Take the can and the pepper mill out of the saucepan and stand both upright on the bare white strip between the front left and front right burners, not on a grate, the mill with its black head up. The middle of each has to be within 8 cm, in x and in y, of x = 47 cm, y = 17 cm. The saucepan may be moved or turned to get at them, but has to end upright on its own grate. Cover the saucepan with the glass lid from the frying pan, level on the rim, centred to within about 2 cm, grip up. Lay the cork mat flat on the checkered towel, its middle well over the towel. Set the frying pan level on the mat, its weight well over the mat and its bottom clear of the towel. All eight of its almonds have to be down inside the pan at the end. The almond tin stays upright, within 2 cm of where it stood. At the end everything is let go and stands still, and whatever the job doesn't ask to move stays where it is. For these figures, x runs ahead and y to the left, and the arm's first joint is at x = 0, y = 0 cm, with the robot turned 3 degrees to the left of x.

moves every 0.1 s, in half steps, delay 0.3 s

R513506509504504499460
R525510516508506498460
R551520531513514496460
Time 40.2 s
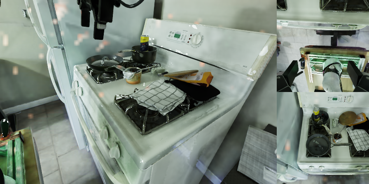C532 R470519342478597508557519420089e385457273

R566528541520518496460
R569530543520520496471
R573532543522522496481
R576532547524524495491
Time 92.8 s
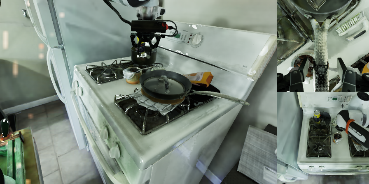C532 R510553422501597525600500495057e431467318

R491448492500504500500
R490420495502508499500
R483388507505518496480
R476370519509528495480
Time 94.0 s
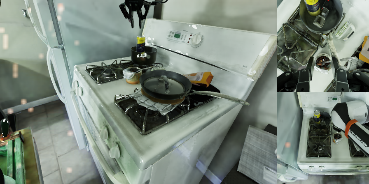C532 R498522428513595529594497467036e419461312

R462554563511528495500
R471576556513530494500
R478584548513528494500
R483596540513528496500
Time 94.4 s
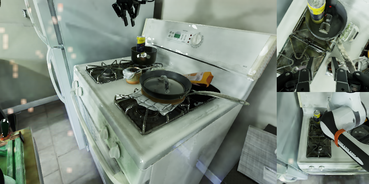C532 R490522437520593530588496453036e417461313

R485600535513526496500
R488602531513526496500
R491578526510520497500
R491580526510520497500
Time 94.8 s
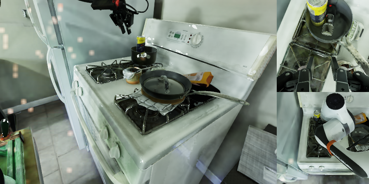C532 R486533442528591530580496440036e417462316

R491582528512522497500
R489592528513524496500
R491578526510518497500
R493576527510514499500
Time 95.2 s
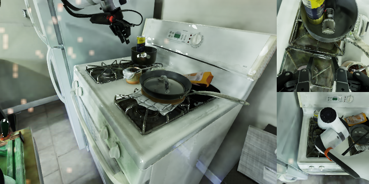C532 R484545444533590530572496431036e417463318

R498566528510512499500
R500562527510512499500
R499558525508510500500
R497552524506508500500
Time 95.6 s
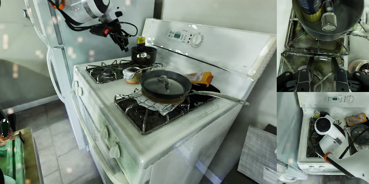C532 R483556446538588529565497424036e418465322

R497540524506506500500
R498534523506504498500
R498530523
R500530523
